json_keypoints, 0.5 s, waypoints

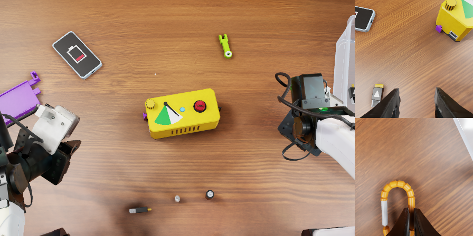R 270 -269 20, 22 -22 -95, -64 -77 3, 5. L 223 234 152, 54 -35 -76, -54 -84 0, 30. Camera 19 35 906, 31 -2 -95, -1 -100 1
{"right": {"points": [244.5, -243.0, 134.2, 278.3, -259.8, 19.7, 262.5, -278.8, 20.4]}, "left": {"points": [157.6, 275.9, 243.5, 209.1, 212.6, 152.0, 236.3, 254.6, 152.0]}}

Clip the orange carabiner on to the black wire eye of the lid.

{"right": {"points": [289.2, -147.3, 170.7, 331.2, -142.0, 58.0, 330.0, -161.9, 58.3]}, "left": {"points": [157.7, 275.8, 243.6, 209.3, 212.8, 152.2, 236.3, 254.5, 152.2]}}
